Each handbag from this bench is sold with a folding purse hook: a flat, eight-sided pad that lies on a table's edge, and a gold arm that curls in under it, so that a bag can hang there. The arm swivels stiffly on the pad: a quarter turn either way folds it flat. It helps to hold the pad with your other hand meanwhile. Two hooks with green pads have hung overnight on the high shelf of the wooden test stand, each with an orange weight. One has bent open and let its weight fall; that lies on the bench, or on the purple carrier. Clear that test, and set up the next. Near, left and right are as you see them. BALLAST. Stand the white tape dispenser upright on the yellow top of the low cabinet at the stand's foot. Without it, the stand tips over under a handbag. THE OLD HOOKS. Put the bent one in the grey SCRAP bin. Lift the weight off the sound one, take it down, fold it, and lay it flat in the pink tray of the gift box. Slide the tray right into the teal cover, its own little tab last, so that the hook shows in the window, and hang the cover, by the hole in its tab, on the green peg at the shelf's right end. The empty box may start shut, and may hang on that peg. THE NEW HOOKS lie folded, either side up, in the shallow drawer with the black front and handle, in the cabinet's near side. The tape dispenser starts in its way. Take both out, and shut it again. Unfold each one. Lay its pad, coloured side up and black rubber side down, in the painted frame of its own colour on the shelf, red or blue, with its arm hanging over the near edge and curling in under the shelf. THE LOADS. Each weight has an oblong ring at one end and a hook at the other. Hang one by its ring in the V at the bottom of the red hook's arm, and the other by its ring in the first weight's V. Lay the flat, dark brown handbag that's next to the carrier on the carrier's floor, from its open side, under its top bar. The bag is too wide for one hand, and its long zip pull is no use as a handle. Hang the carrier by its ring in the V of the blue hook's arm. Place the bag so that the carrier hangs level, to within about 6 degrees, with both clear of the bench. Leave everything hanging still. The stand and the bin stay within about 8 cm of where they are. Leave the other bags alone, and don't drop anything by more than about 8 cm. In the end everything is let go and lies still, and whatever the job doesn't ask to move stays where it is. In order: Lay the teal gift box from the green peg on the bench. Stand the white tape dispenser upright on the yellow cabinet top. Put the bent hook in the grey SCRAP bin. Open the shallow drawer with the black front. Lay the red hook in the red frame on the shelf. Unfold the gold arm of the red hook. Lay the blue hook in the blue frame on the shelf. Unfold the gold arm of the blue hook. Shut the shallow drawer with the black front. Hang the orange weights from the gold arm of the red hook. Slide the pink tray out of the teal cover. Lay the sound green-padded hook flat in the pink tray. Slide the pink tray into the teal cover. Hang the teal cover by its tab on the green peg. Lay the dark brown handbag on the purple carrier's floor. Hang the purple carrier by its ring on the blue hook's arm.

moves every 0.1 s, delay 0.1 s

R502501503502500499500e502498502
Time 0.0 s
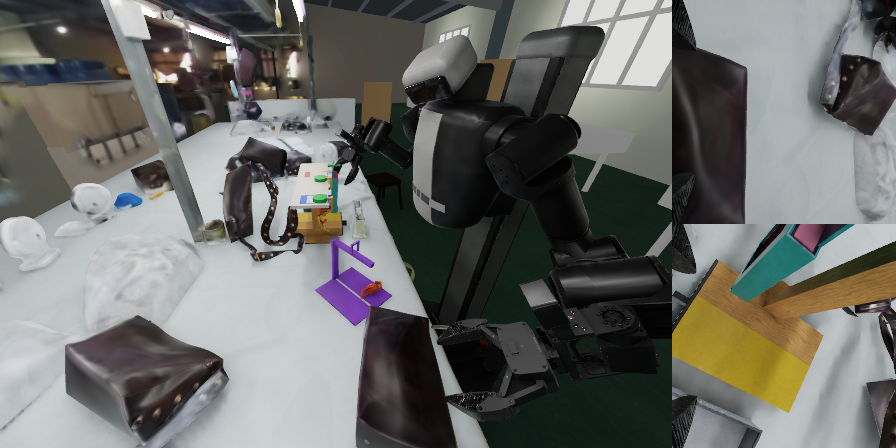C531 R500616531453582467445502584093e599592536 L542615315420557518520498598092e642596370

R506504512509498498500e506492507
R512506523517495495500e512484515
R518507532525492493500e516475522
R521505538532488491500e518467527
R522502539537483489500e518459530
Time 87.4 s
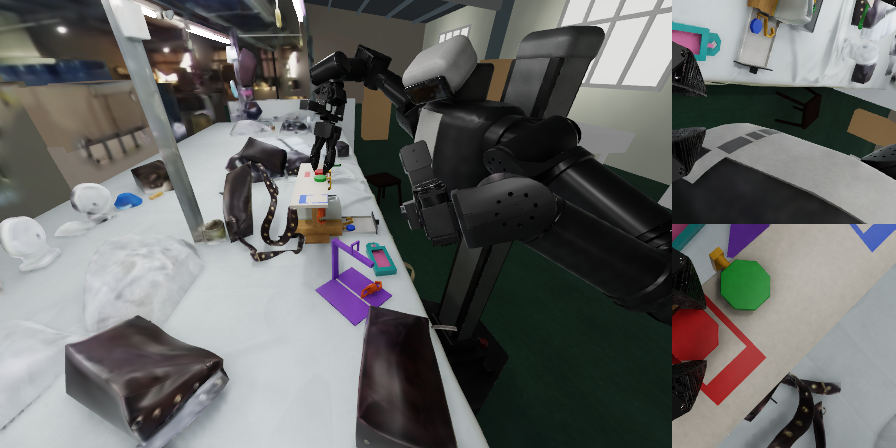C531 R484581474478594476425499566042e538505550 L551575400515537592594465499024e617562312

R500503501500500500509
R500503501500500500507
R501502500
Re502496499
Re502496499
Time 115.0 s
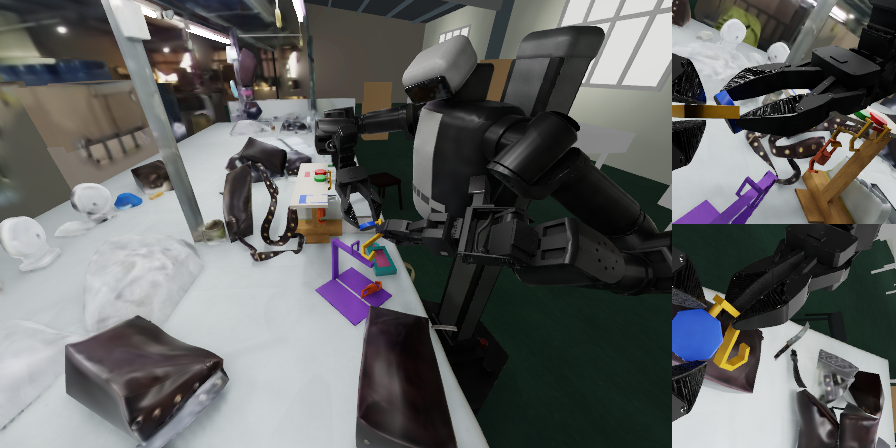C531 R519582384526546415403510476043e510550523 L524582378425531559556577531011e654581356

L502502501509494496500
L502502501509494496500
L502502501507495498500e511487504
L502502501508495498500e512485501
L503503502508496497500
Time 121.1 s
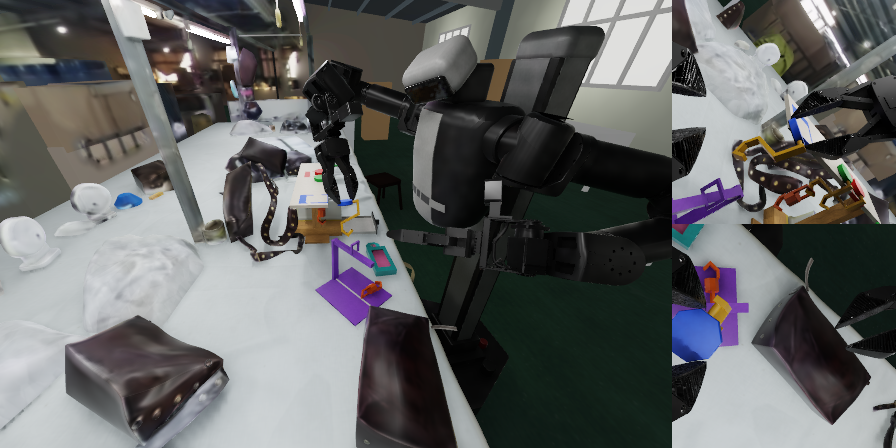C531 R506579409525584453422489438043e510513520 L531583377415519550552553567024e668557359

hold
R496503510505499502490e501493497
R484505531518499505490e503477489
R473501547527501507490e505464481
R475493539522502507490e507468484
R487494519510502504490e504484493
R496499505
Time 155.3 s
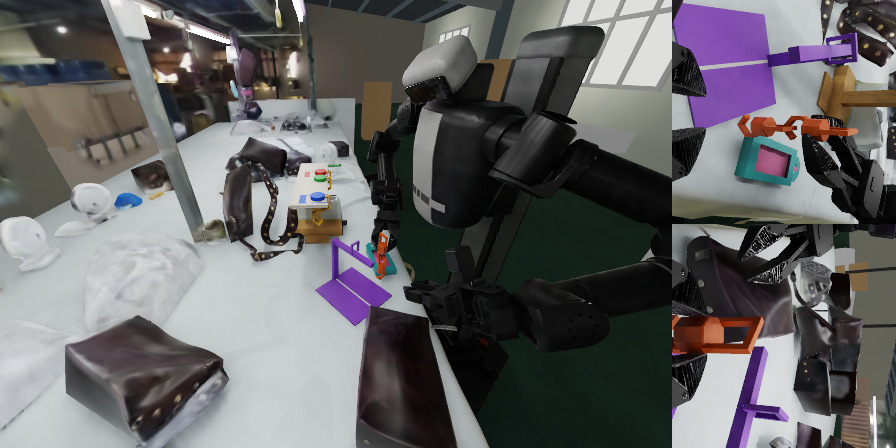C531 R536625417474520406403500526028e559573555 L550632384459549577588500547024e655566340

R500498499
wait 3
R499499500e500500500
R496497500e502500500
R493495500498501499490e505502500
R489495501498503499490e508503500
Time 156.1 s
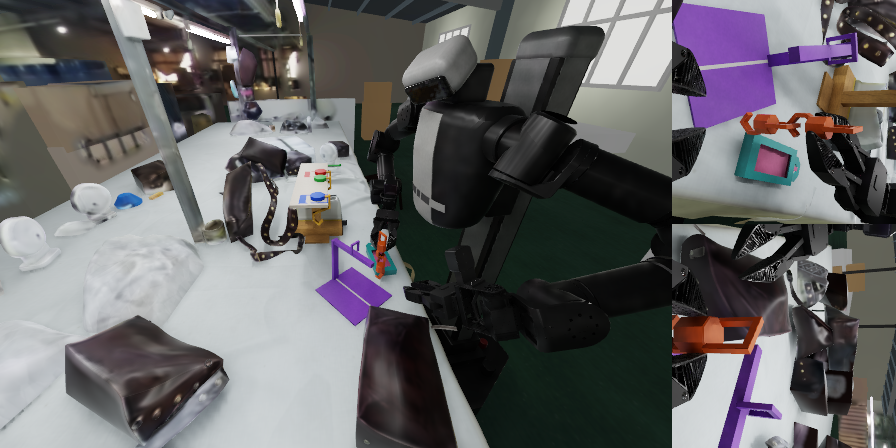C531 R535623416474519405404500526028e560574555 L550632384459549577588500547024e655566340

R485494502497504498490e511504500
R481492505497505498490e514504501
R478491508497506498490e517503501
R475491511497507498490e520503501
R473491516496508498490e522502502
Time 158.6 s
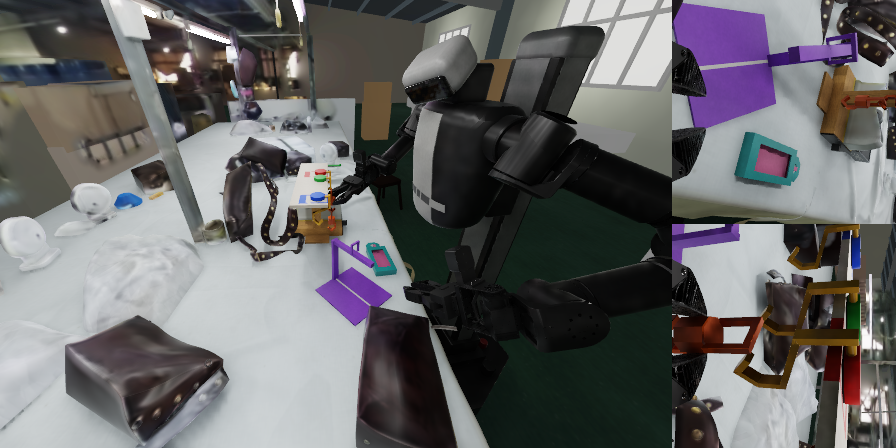C531 R492611474434520427426499567028e598557562 L550632384459549577588500547024e655566340

R500502501
R500502501
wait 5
R495500500500504500490 L500500500500500500540
R491500500500507500490 L500500500500500500540
R492498498500506501490 L500500500500500500540
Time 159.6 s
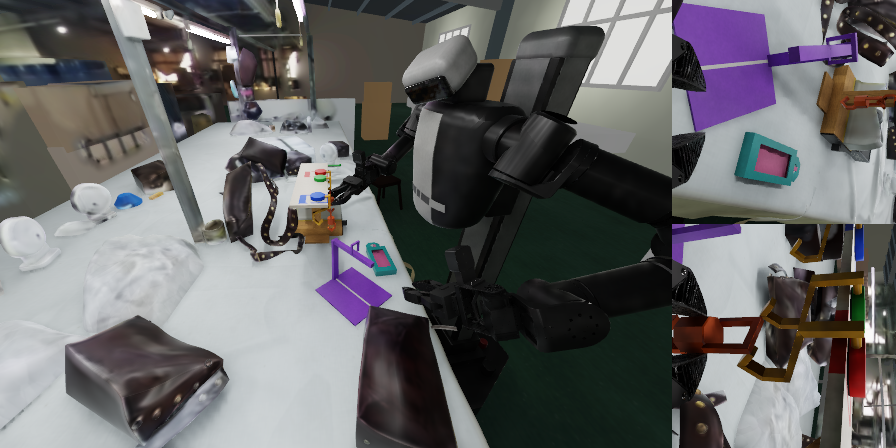C531 R490612475430521431430499571028e598558562 L550632384459549577588500547057e655566340

R494497498500504501490 L500500500500500500540
R495498498 L500500500500500500530
R493498499 L500500500500500500519
R492498499 L500500500500500500508
R492499500
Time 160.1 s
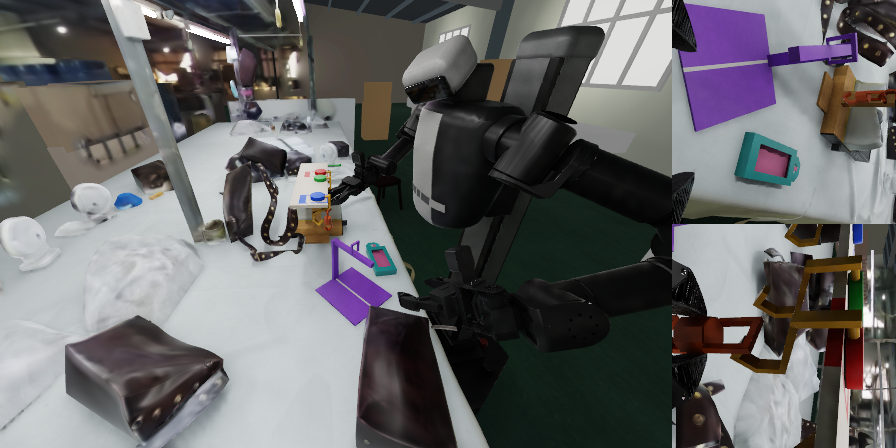C531 R487611474428520433432499573028e597559561 L550632384459549577588500547093e655566340

R493499500
R493500501
R494500501
R495500500
R495500500
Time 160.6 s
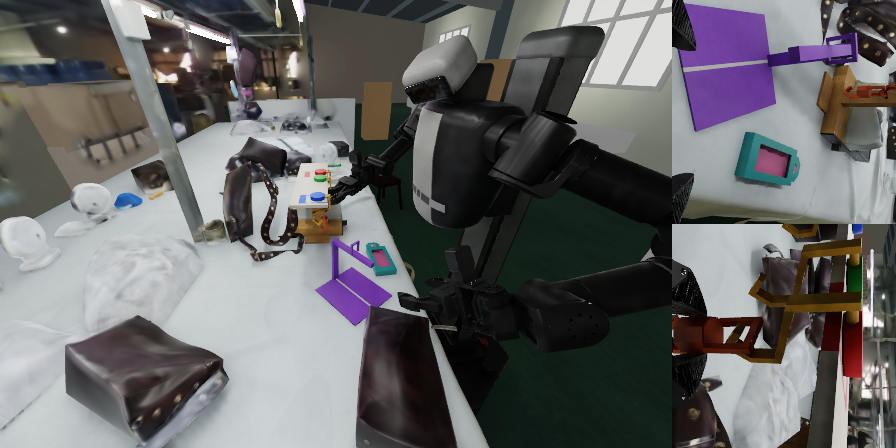C531 R485611475428520433432499573028e595560561 L550632384459549577588500547093e655566340

R496500500
R497501500
R497501500
R497502500
R498501499
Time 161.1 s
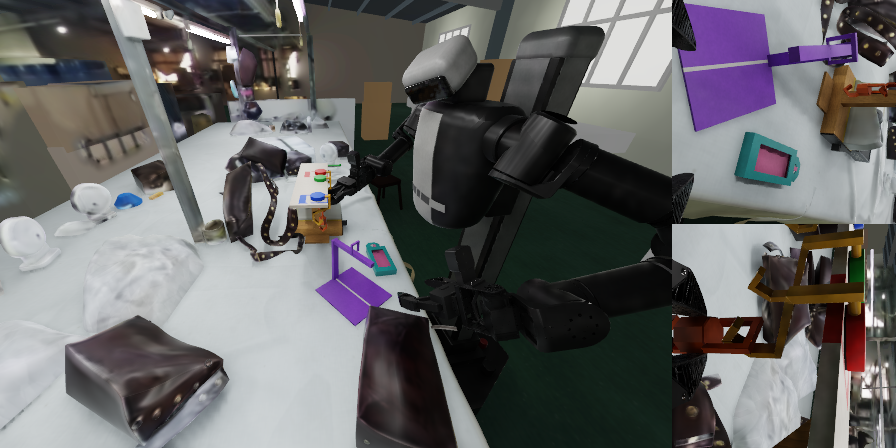C531 R483612475428520433432499573028e594561561 L550632384459549577588500547093e655566340

R499502499
R499502500
R499502500
R499501499
R500501499
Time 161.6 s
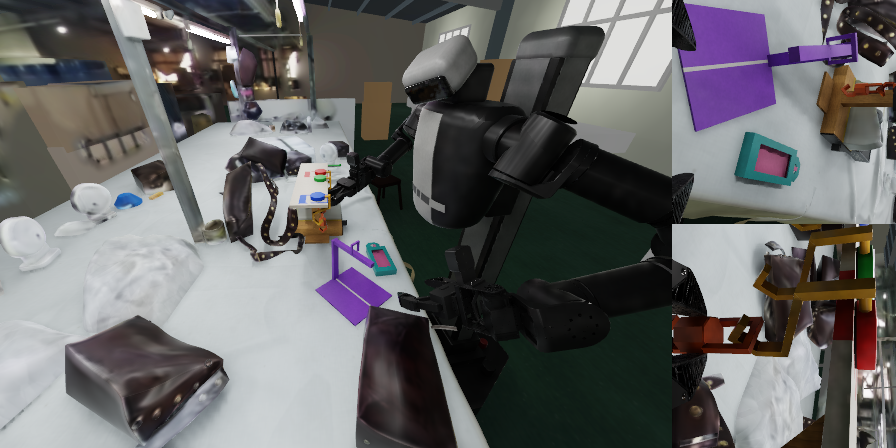C531 R483613475428520433432499573028e593562561 L550632384459549577588500547093e655566340

R500502500
R499502500
R499502500
hold
hold
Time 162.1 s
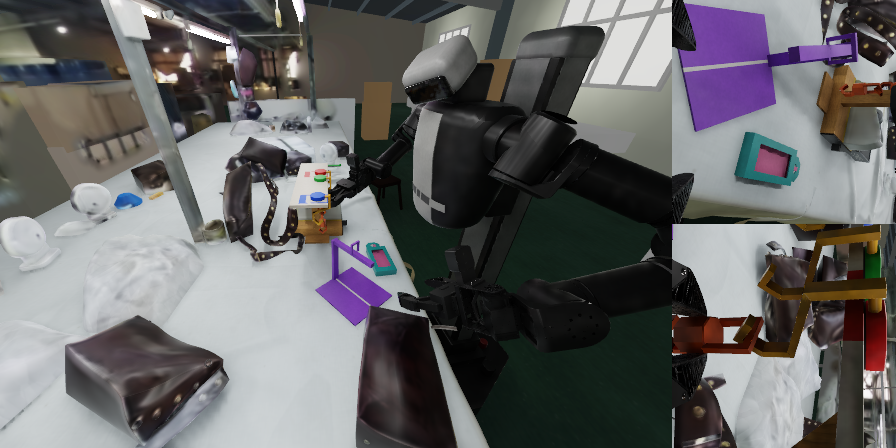C531 R483614475428520433432499573028e593562561 L550632384459549577588500547093e655566340

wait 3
R500500500500500500520
R500500500500500500520
R500500500500500500518
R500501500500500500508
hold
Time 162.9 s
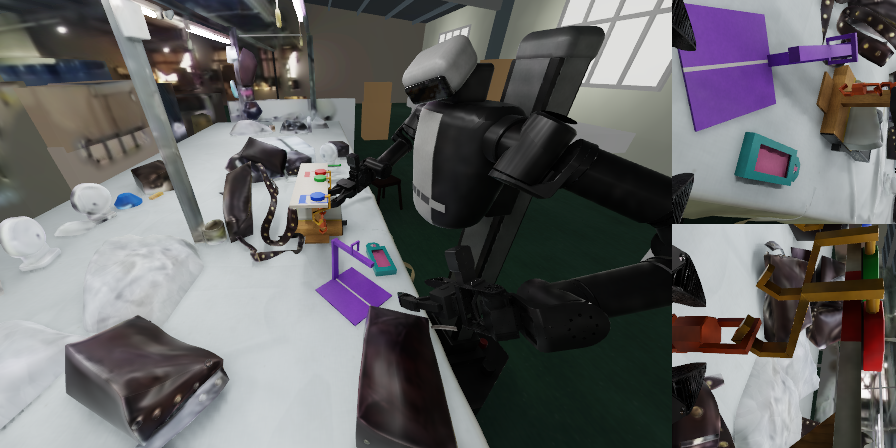C531 R483614474428519433432499573046e593562561 L550632384459549577588500547093e655566340

hold
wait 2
R504497504
R508494507
R509491508
R509491508
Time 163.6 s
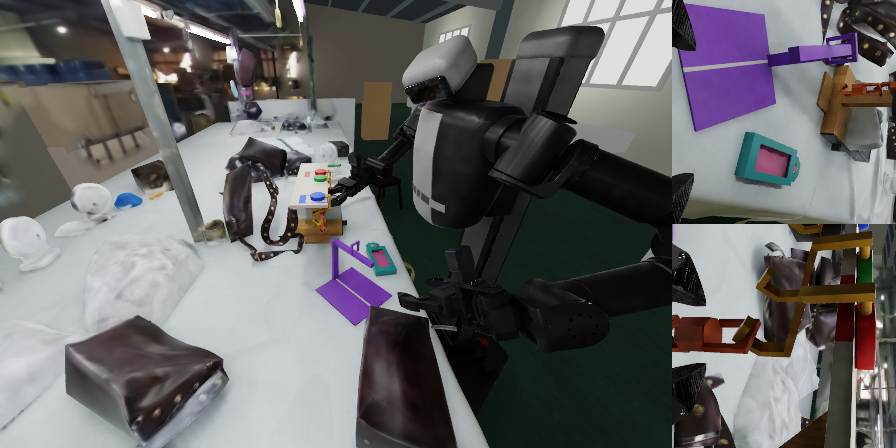C531 R485612477428520433432499573046e596560561 L550632384459549577588500547093e655566340

R509490508
R510490509
R510490509
R509491509
R506494505
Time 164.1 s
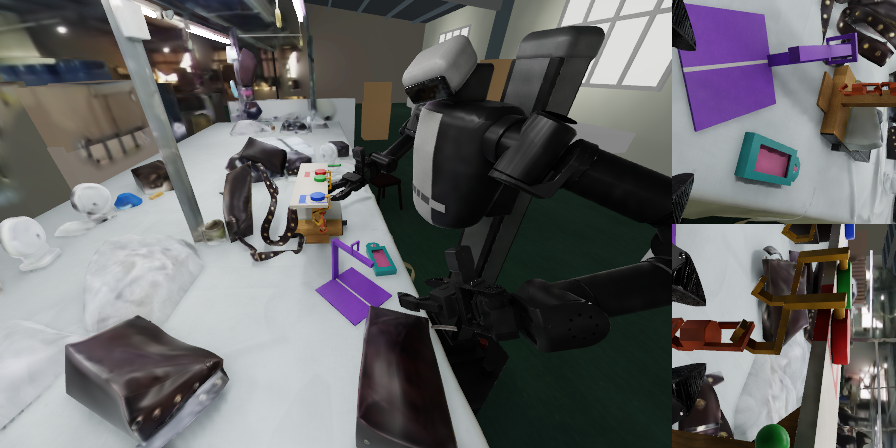C531 R490608481428520433432499573046e602555561 L550632384459549577588500547093e655566340

R502497502
R500498500
hold
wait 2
L501504503e501503503
L503513512499501499500e500511509
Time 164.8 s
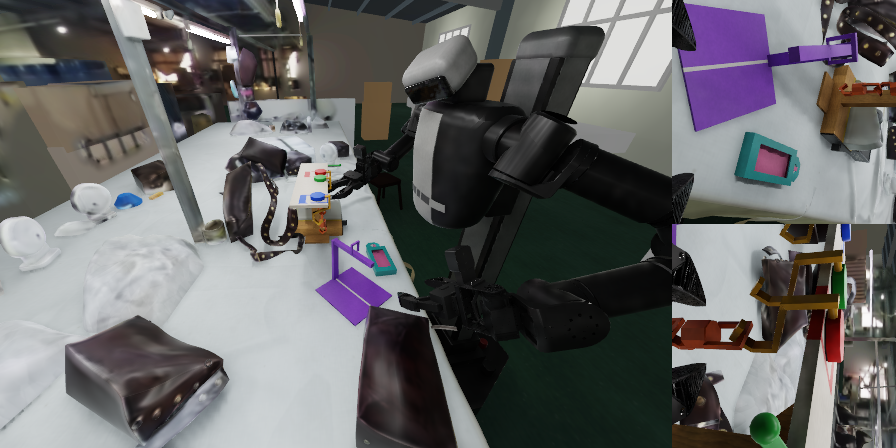C531 R490607481428520433432499573046e603554561 L550633384460549577589500546093e654569343

L506525526499503497500e498523516
L506533541500506495500e493533523
L503536555500508496500e487541528
L497532567500510497500e482545532
L493525575500511498500e476545534
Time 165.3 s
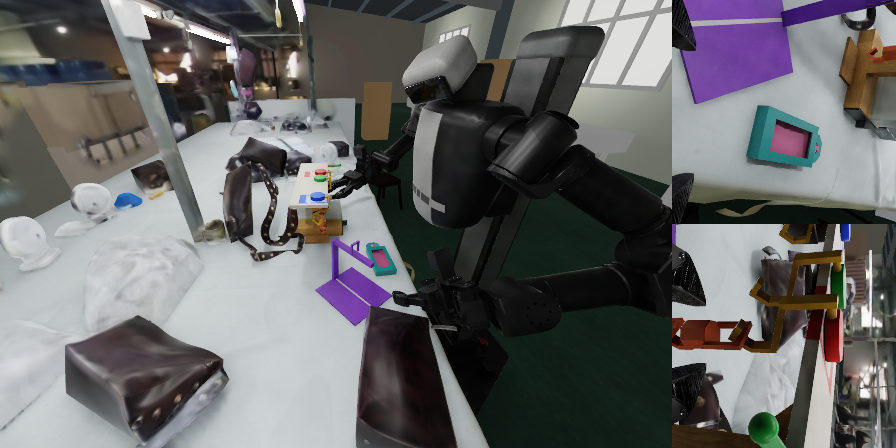C531 R490607481428520433432499573046e603554561 L552649404473555579593495536093e650581351

L488516577500512501500e472542534
L486507574500513502500e470537532
L486501565499512503500e471530527
L487496551499509504500e476522521
L492495532500505503500e485512513
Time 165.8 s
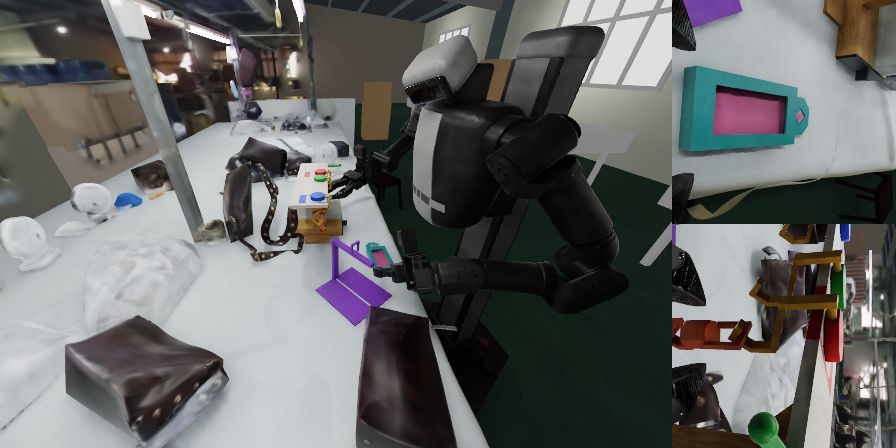C531 R490607481428520433432499573046e603554561 L545654435486557581599499517093e639597364

L497497514e494505506
L500500504
hold
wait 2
R505504494501498499500e499500500
R517515478505490498500e496502501
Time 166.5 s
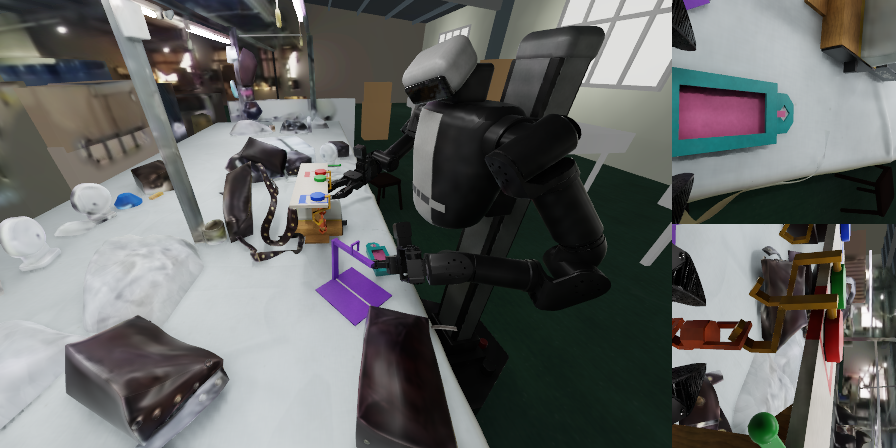C531 R491607481429520433431499573046e602555561 L544653439487557581599501515093e636600367

R534531460511480496500e491506502
R548544452515472494500e486509502
R560553455519468493500e482510503
R565560469522467493500e480510503
R564561486524468492500e479509503
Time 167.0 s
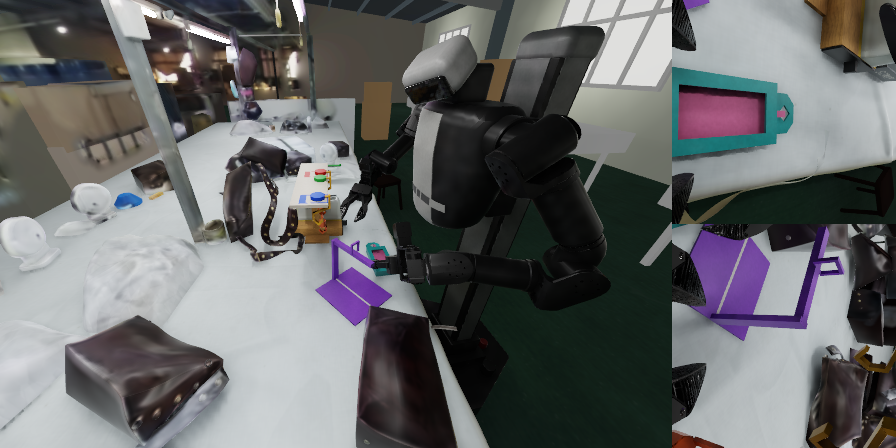C531 R521635462476553419403492523046e595558562 L544653439487557581599500515093e636600367

R556557504525471493500e479508503
R544548517524476494500e481506502
R531538524521481495500e483505502
R519526523517487497500e487503501
R508514516510493499500e492502501
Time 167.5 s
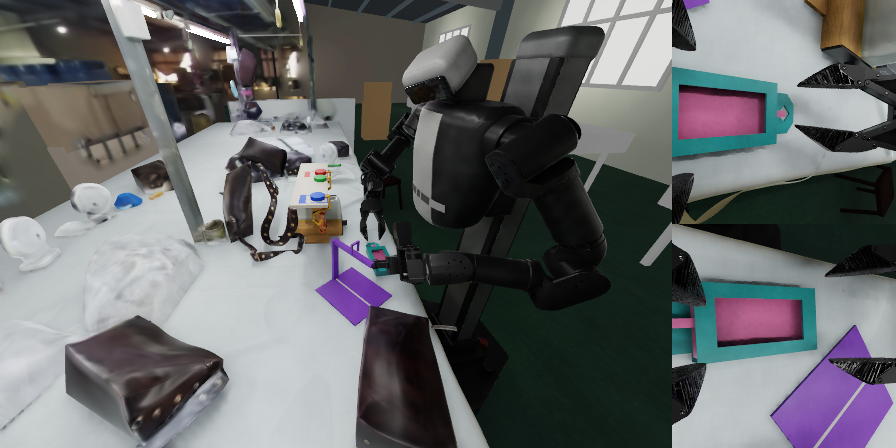C531 R539655471507580440401499487046e588560563 L544653439487557581599500515093e636600367

R503504505504497499500e497501500
R500501502
hold
hold
hold
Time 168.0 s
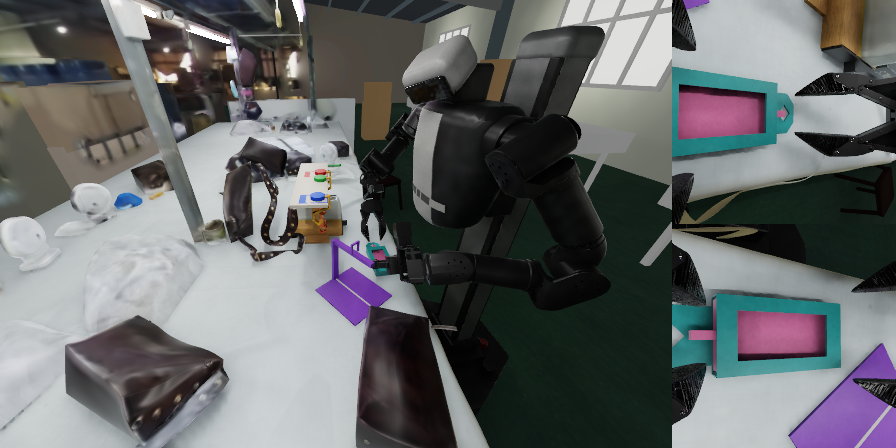C531 R540656472509582443401501485046e586561563 L544653439487557581599500515093e636600367

R499505499500500501481 L500506500
R500510498500500501481 L500512501
R501512497500500500485 L500514502
R501511497500500500494 L499512503e493502491
R500510497 L499511502e492502489
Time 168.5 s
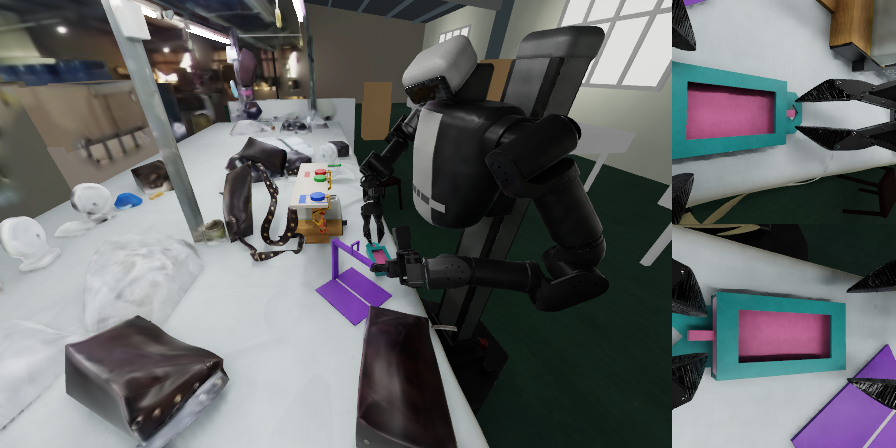C531 R540660471509582444401500484029e586562562 L544658440486557581599500516093e635600366

R500510497 L501512500
R499508498 L500511500
R499507498 L500510500
R499505499 L499507500
R500503499 L499505500
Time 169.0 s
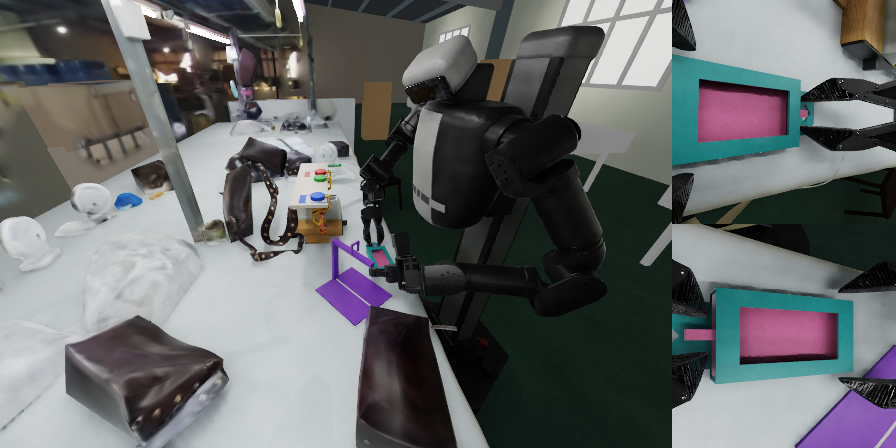C531 R540663471509582444401500484028e585565561 L545664439487557581599500516093e633601364

L499503500
Le495500493
R499501500500501500472 L499500500500501500478e496500493
R499501500500501500472 L499500499499501500478
R500501500500500500480 L499499500500500500481
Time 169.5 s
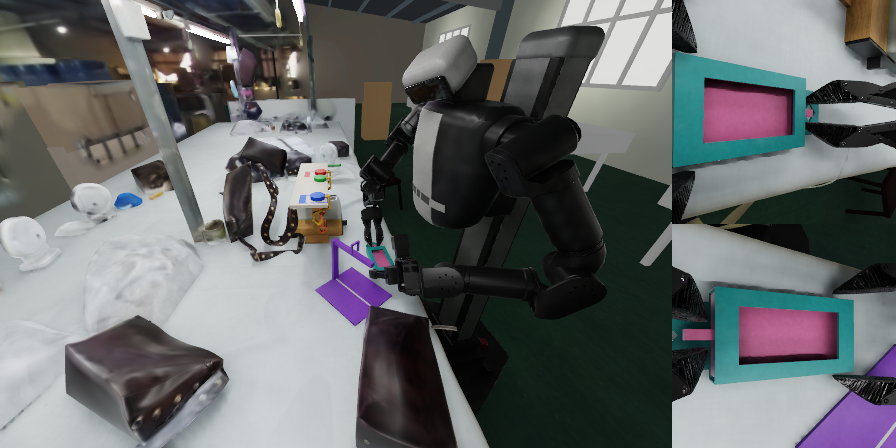C531 R540664470509582443401500485009e585565561 L545665439488558581599500515079e632601363

R500501500500500500491 L499499500500500500492
R500501500500500500491 L499499500500500500492
R500501501500500500491 L500499501500500500492
R500501507
R499501513
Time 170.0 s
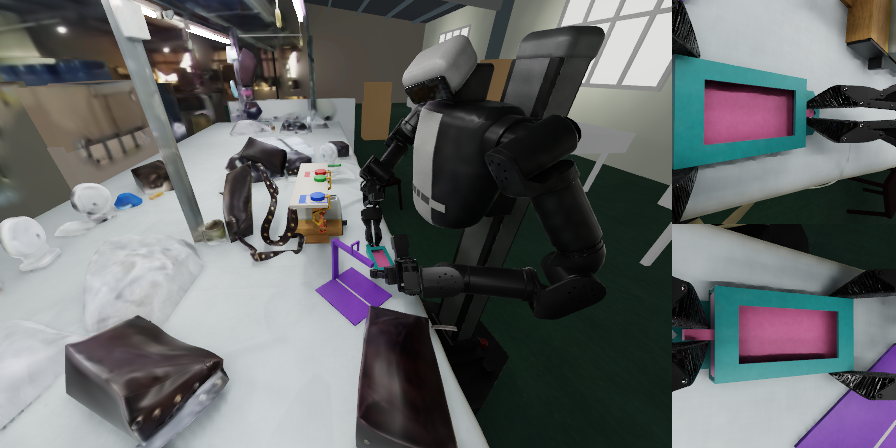C531 R540664471509582443401499484009e585564561 L545665439488558581599500515079e632601363

R498501517
R498501517
R499501517
R499501517
R498501517
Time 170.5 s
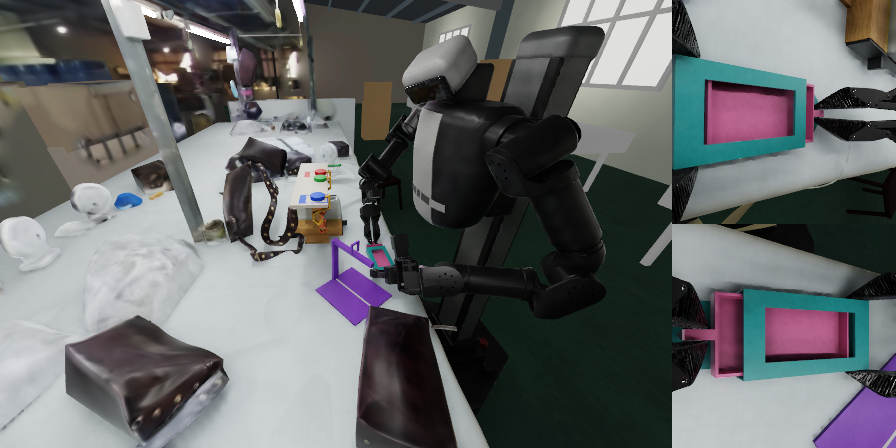C531 R538664479508582443401499485009e586561563 L544665439487558581599500515079e632601362

R498501517
R499501517
R499501517 Le498499495
R499501517 Le498499495
R498501517
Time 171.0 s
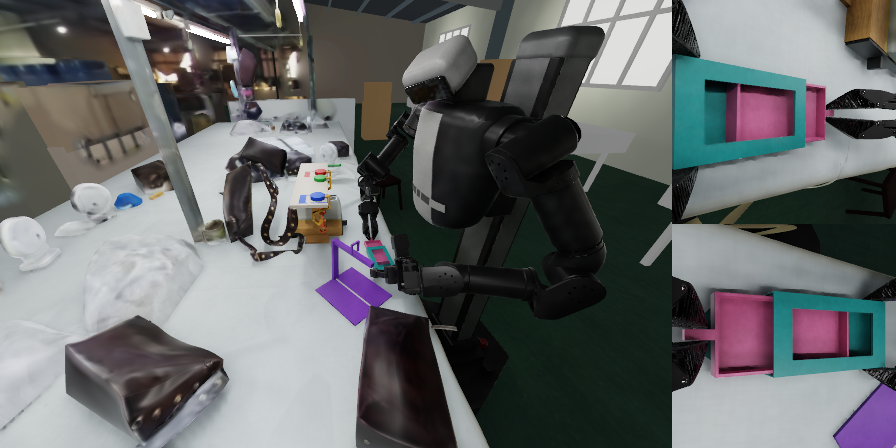C531 R538664485508582443401499484009e587558564 L545665440488558581599500515079e632601362

R498501517
R498501516
R498500516
R499500517
R499500517
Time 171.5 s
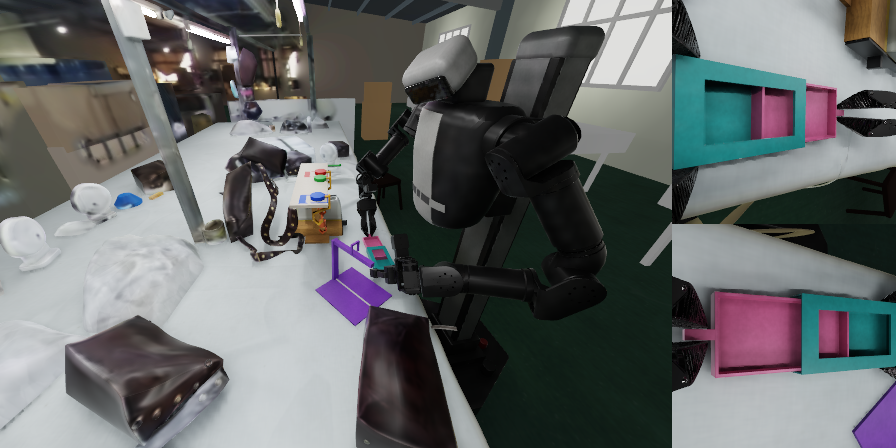C531 R536664493508582443401499484009e588556564 L545665440488558581599500515079e631601362

R498501516
R498500516
R498500516
R498500515
R499500513
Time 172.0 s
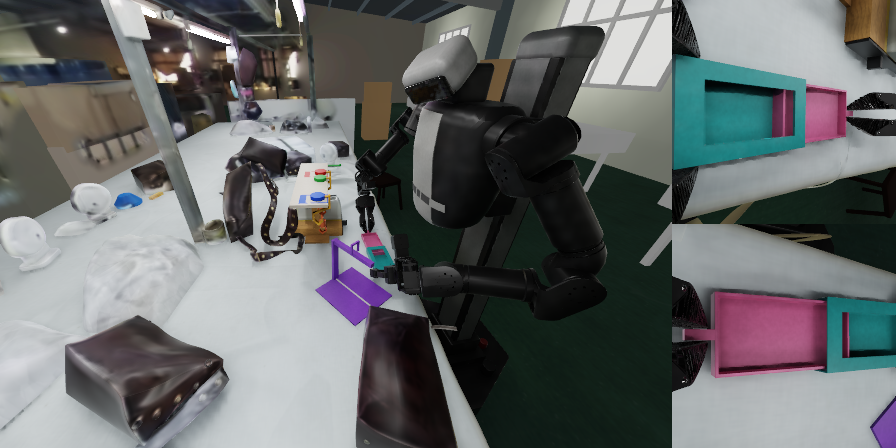C531 R535664500509582443401499484009e589555564 L545665440488558581599500515079e631601361

R499500512
R499500509
R499500507
R500500505
R500500504
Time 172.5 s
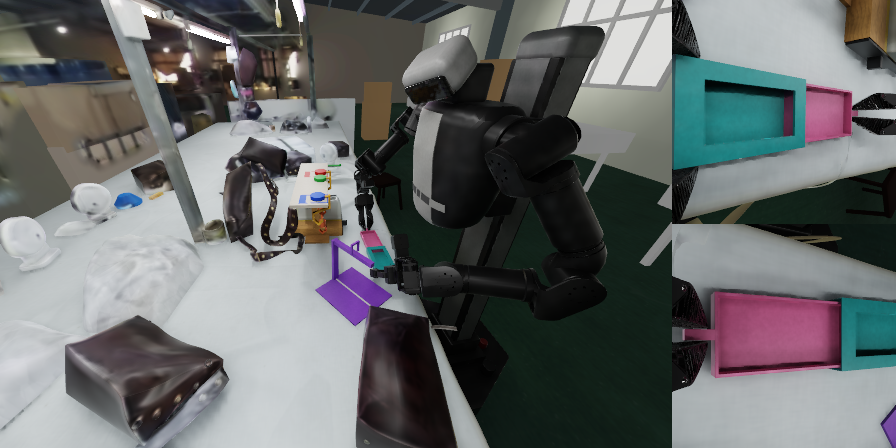C531 R535664504508582443401499484009e590555564 L545665440488558581599500515079e631601361

R500500502500501499519
R500500501500501499519
R500500500500500500517
R500500500500500500507
hold
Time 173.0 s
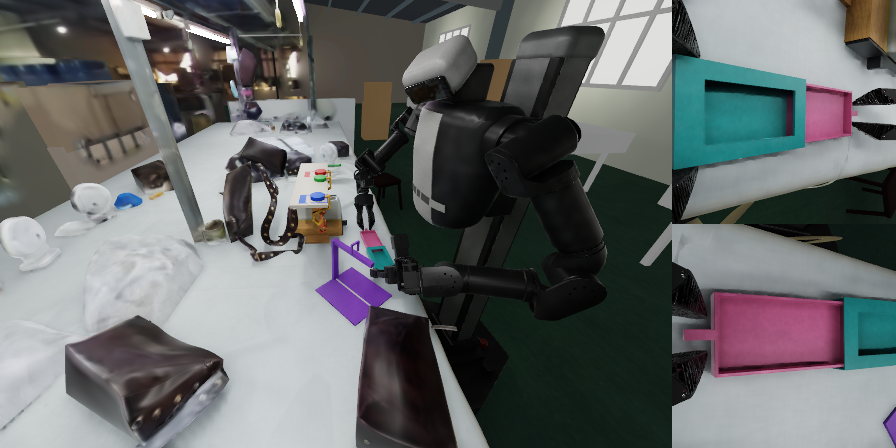C531 R535664505509582443401500485026e590555564 L545665440488558581599500515079e631601361

hold
hold
hold
R500495500500500500527
R500490500500500500527
R500489500500500500521
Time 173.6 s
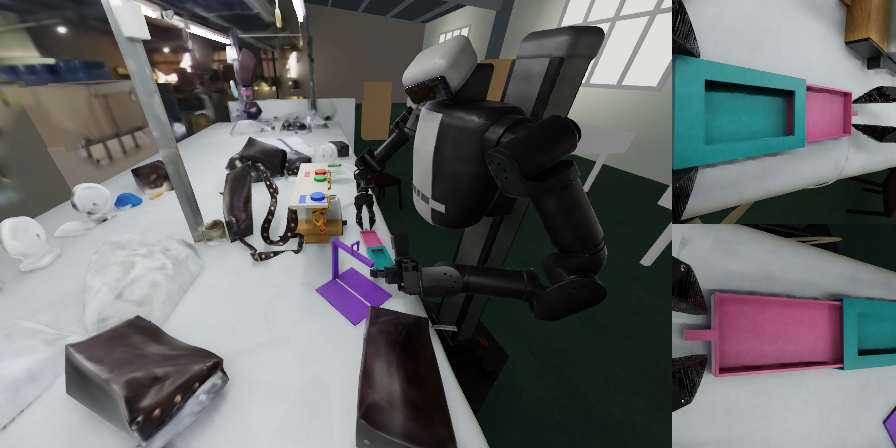C531 R535662505509582443401500485049e591554564 L545665440488558581599500515079e631601361

R500490500500500500508
R501491500
R501492499
R500493499
R500493499
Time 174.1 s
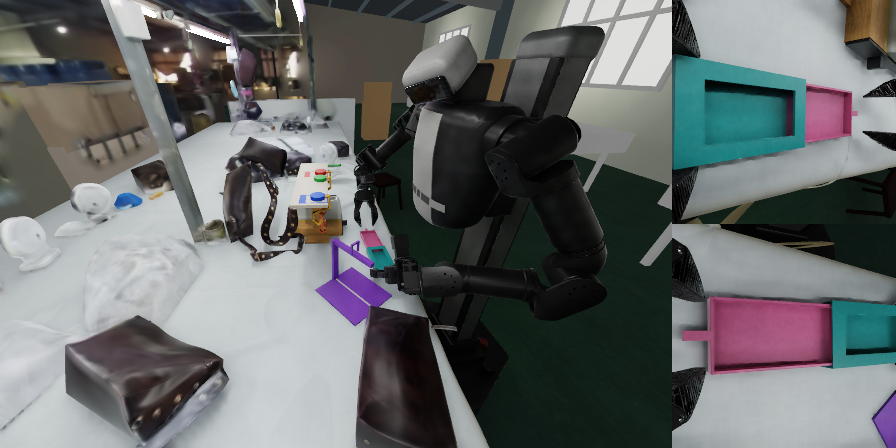C531 R535658505509582443401500485053e593553564 L545665440488558581599500515079e631601361

R500493500
R501494500
R500495500
R500496499
R500496499
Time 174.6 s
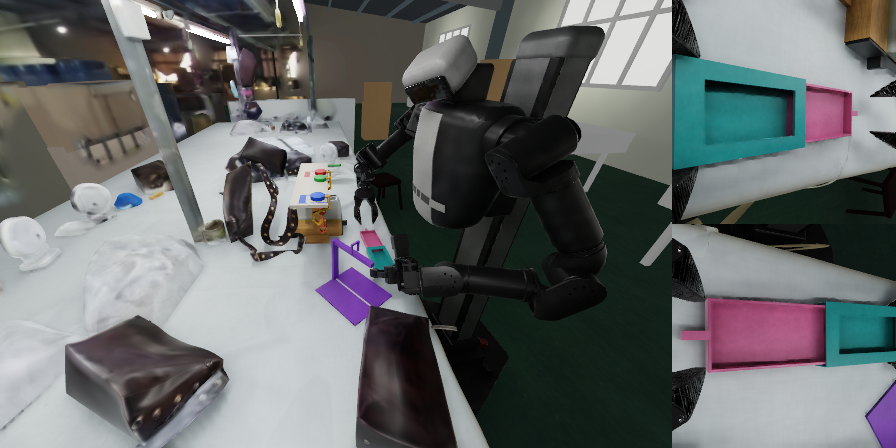C531 R534655505509582443401500485053e595552564 L545665440488558581599500515079e631601361

R501496500
R501496500
R500497500
R500497499
R501497499
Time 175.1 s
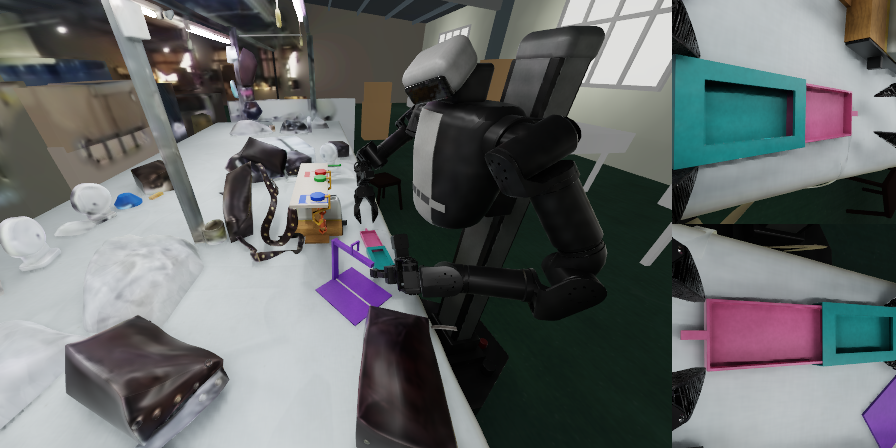C531 R534654505509582443401500485053e596552564 L545665440488558581599500515079e631601361

R501496499
R500496500
R500497500
R501497500
R501497500
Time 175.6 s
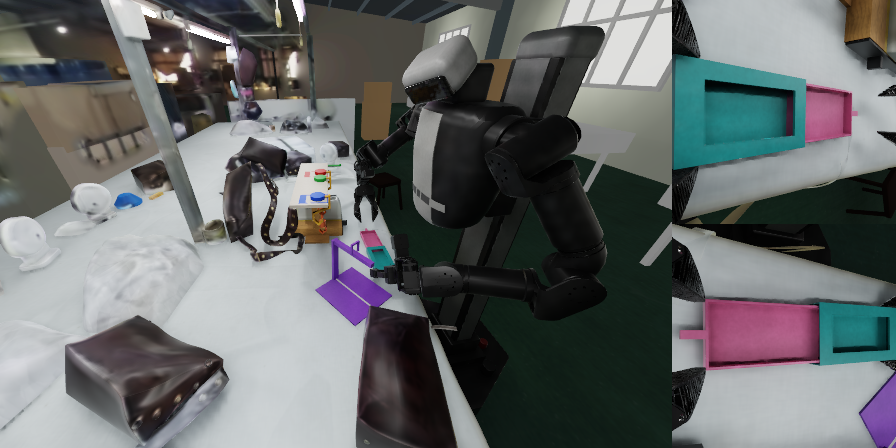C531 R535652505509582443401500485053e596551564 L545665440488558581599500515079e631601361

R500497500
hold
hold
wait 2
R497497500499498500500e496500501
R487489502498493501500e484501504
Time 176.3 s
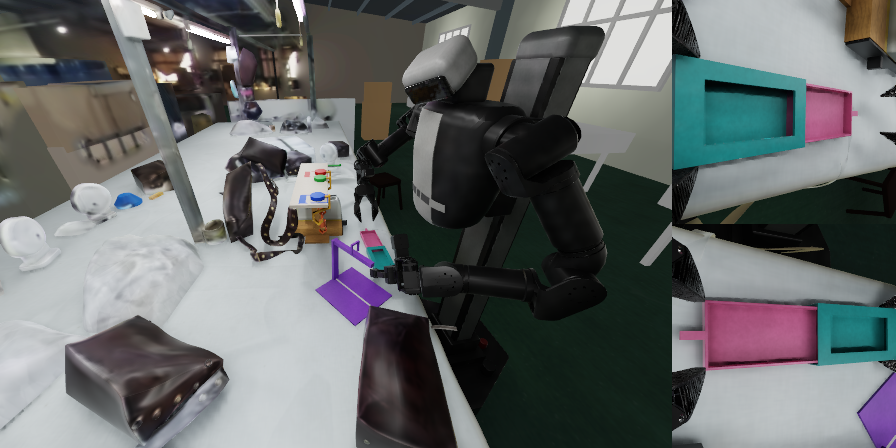C531 R534651505511581442402500483053e592551564 L545665440488558581599500515079e631601361

R470477507497487502500e466501508
R452462513497482504500e450497509
R437447520498478507500e440491508
R428432526500476511500e435483505
R424419529502476514500e436473501
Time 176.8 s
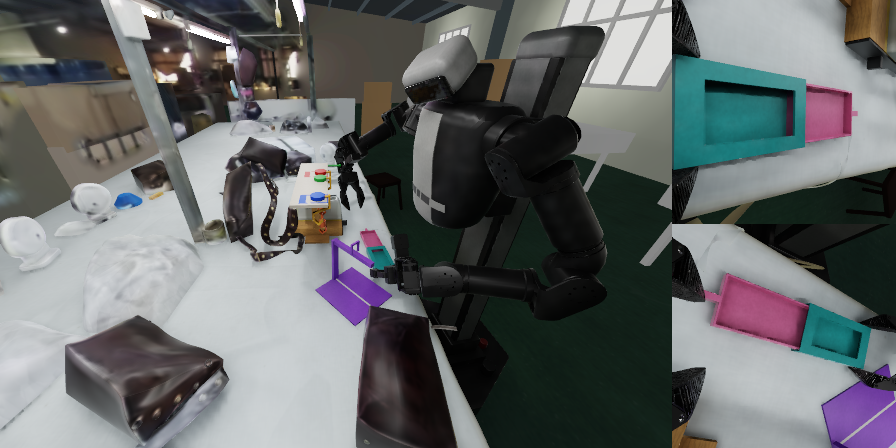C531 R514630511524579444412493452053e574547566 L545665440488558581599500515079e631601361

R426409530504477517500e441465496
R432407528506479519500e450461492
R444414524507482518500e461463490
R460431518507487515500e472469491
R475455512505493510500e485478494
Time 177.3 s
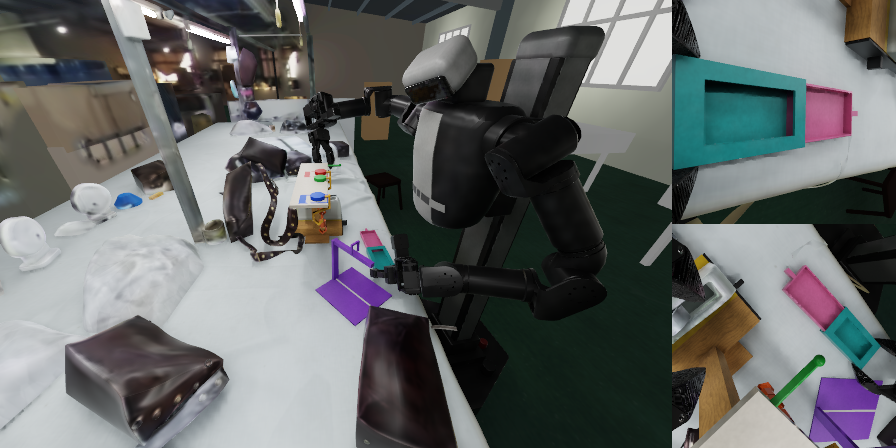C531 R485588522518590459439477424053e551533563 L545665440488558581599500515079e631601361

R489480506502497504500e494489497
R497496502
hold
hold
hold
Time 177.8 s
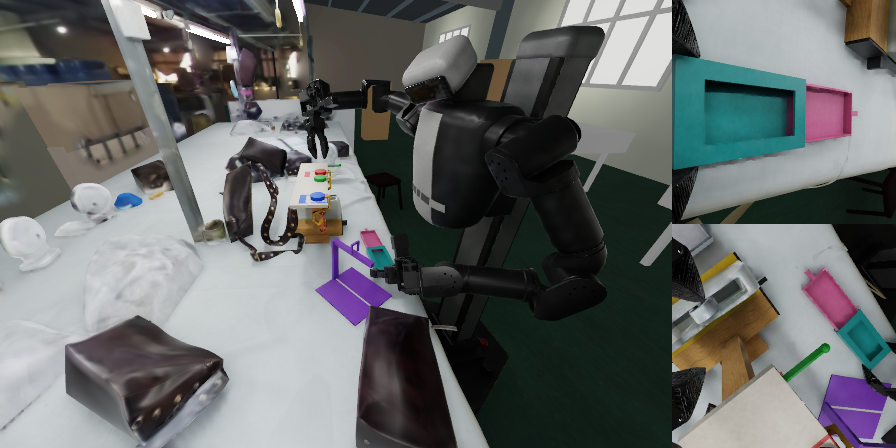C531 R482583524516591462442477422053e545526560 L545665440488558581599500515079e631601361

hold
R498497495502498501500e498497499
R492488481505494502500e487487493
R485478459509487503500e473474484
R482474437513480504500e459466473
R487477418514475505500e452465462
R498485404513472504500e450469453
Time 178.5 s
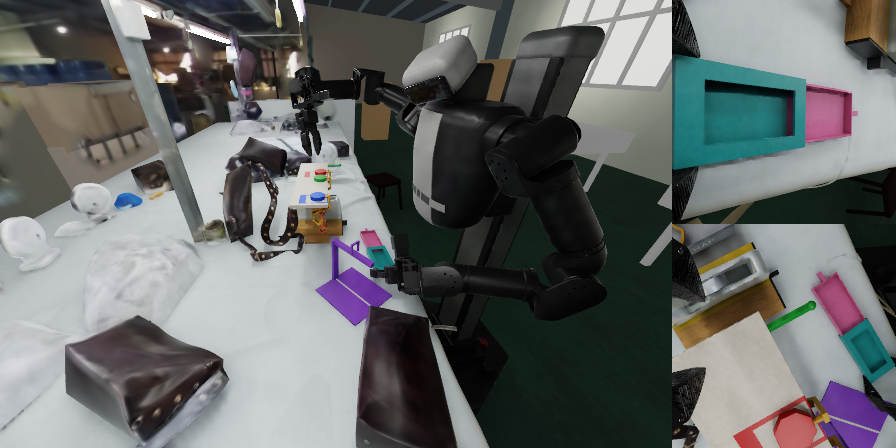C531 R476573501517597481464488407053e534517551 L545665440488558581599500515079e631601361

R510493401511472503500e453476448
R520500408508474502500e459484449
R524504426505479501500e470491457
R518505454503486500500e482496472
R508503481501494500500e492500488
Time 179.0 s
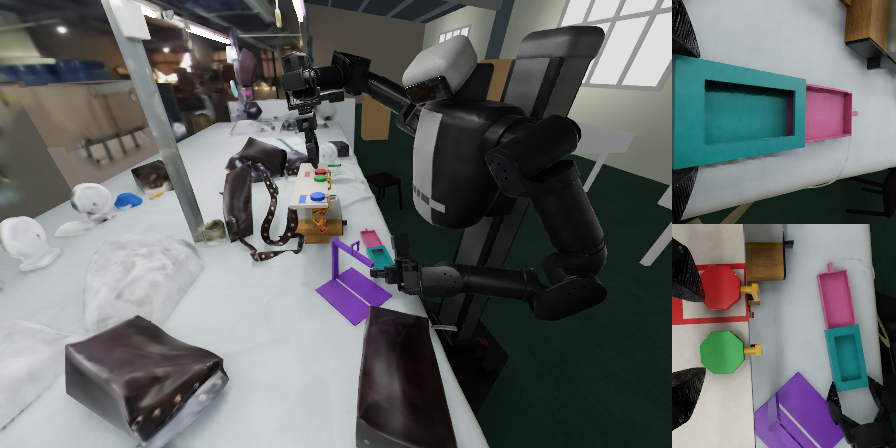C531 R484572462517599501503500400053e518508531 L545665440488558581599500515079e631601361

R502501496
hold
hold
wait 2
R501507501
R501513501
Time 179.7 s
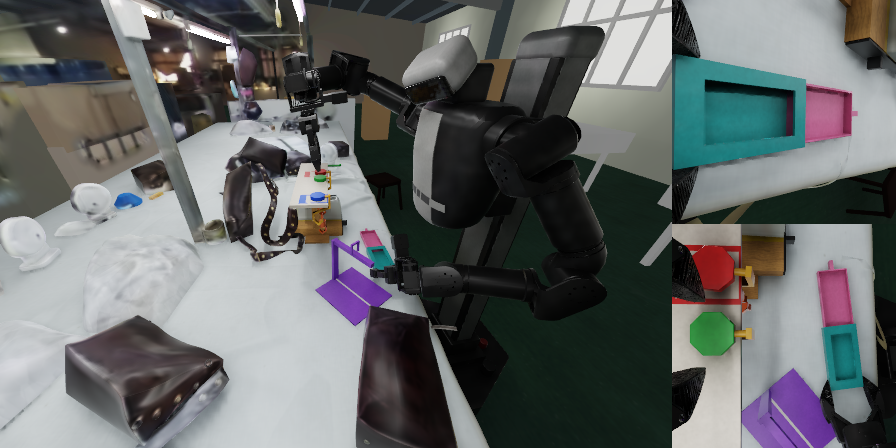C531 R485573461516599501504500400053e516508529 L545665440488558581599500515079e631601361

R502516501
R503515501e501494498
R503512501e502491497
R501509502
R501508501
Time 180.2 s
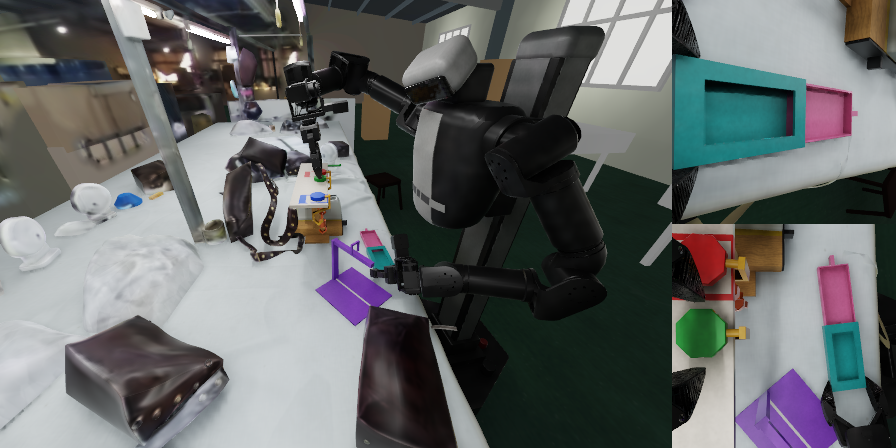C531 R486580461516599501504500400053e517507529 L545665440488558581599500515079e631601361

R501507501
R501505501
R501504501e501493497
R501502500500500499460e501493497
R500500501500500499460
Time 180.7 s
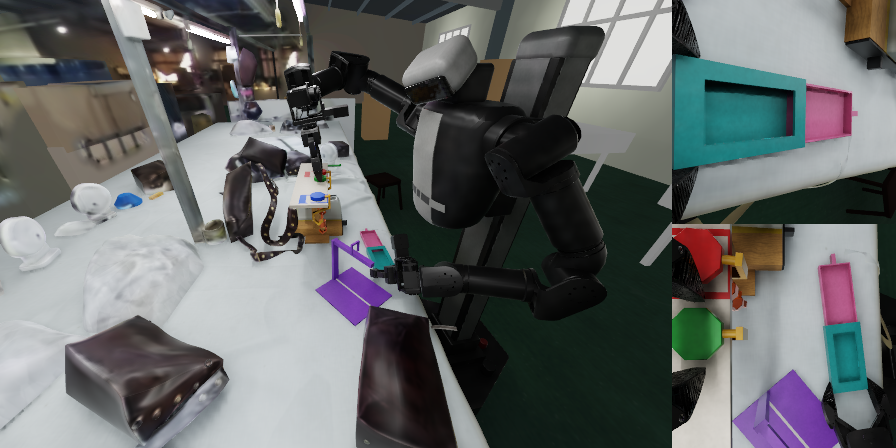C531 R486582461517599501504500400044e517507529 L545665440488558581599500515079e631601361

R499500501500500500460
R500500500500500500460
R500500500500500500460
R500500500500500500460
R500499500
R500498500
R505495500
